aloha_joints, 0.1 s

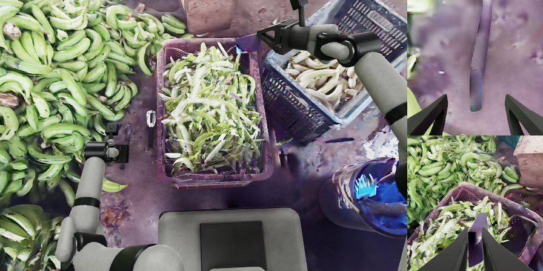R joints -77 29 -64 -54 89 28 -32, 652 -72 475, 51 72 -46, 63 -68 -37, 14. L joints -10 47 -12 -83 41 60 -6, 414 416 71, 21 1 -98, -1 -100 -1, 60. Camera 177 114 1032, 31 -3 -95, -2 -100 3
[-0.170, 0.823, -0.213, -1.442, 0.722, 1.055, -0.107, 0.67, -1.348, 0.513, -1.122, -0.949, 1.557, 0.494, -0.553, 0.16]

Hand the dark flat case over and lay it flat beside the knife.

[-0.170, 0.823, -0.213, -1.442, 0.722, 1.055, -0.107, 0.67, -1.275, 0.370, -1.029, -0.950, 1.471, 0.387, -0.682, 0.00]
